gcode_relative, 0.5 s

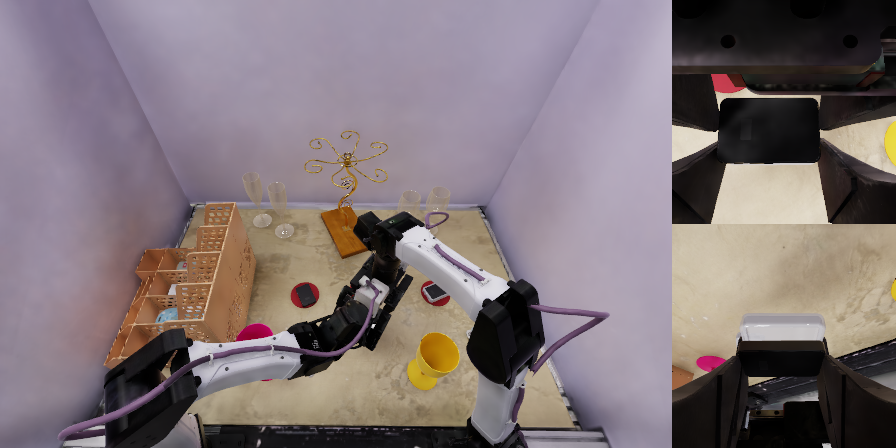R 284 -87 140, 0 1 -100, -60 -80 -1, 66. L 262 -71 111, 69 -51 -51, -60 -80 -1, 71. Camera -54 9 814, 67 -1 -74, -1 -100 0

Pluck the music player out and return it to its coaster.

T1 G91 G1 X32.9 Y-19.1 Z-2.1 A0.0 B-0.2 C-4.1 S55.7
T2 G91 G1 X-31.6 Y14.8 Z-9.3 A0.0 B0.0 C0.0 S59.6
